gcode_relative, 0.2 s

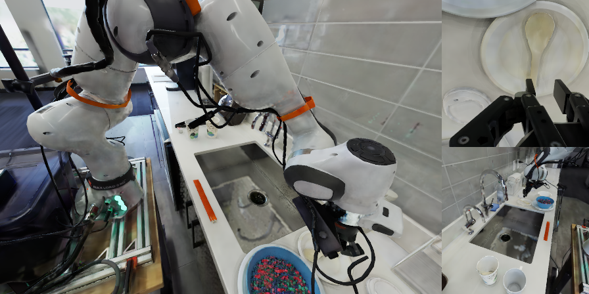R 576 -417 262, 24 -6 -97, 25 97 0, 29. Camera 159 -518 746, 33 75 -57, 93 -37 5

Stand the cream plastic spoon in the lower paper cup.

G91 G1 X2.3 Y-1.5 Z-16.9 A0.1 B0.0 C-0.2 S29.6
